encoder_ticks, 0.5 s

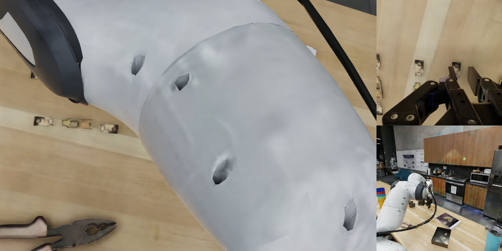R joints 10 37 9 -79 -6 115 106, 690 201 28, -3 -1 -100, 100 5 -3, 22. Camera 297 206 695, 27 -27 -92, -7 -96 26
2159,2472,2149,1145,1983,3361,3255,22

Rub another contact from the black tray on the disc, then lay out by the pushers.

2058,2187,2140,785,2025,3425,3187,23
